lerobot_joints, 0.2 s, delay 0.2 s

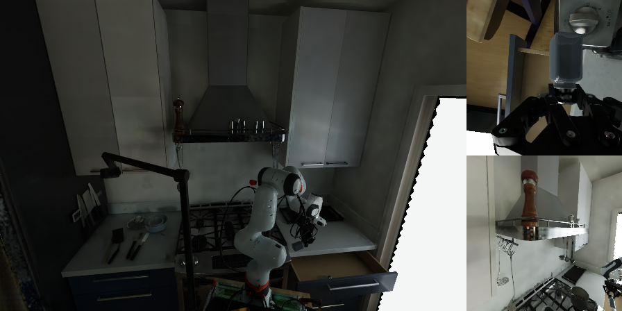R joints -22 10 -14 -133 6 134 23, 385 -274 115, -12 12 -99, 90 44 -6, 35. Camera -803 -41 1051, 94 20 -29, 21 -98 1
{"j1.pos": -21.8, "j2.pos": 10.4, "j3.pos": -14.0, "j4.pos": -133.3, "j5.pos": 6.2, "j6.pos": 134.3, "j7.pos": 23.4, "grip.pos": 40}

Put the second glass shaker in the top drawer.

{"j1.pos": -28.8, "j2.pos": 24.3, "j3.pos": -13.6, "j4.pos": -124.1, "j5.pos": 16.2, "j6.pos": 135.0, "j7.pos": 13.9, "grip.pos": 0}
